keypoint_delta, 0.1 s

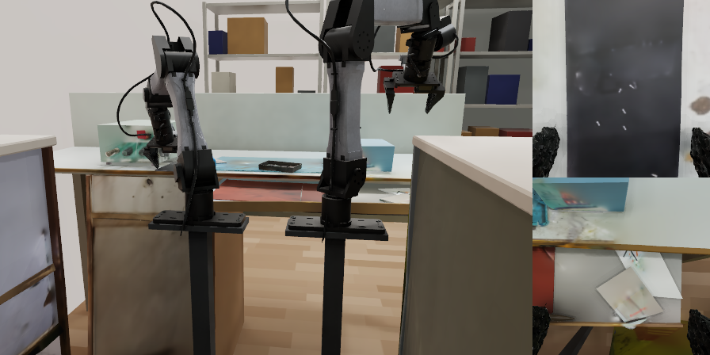R 374 45 1062, 4 88 48, 99 2 -12, 94. L -315 239 1286, 6 94 34, 98 0 -18, 91. Camera 300, 0 21 98, 100 0 0

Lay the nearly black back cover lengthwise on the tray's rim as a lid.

R500500500 L502504500495502498505502496
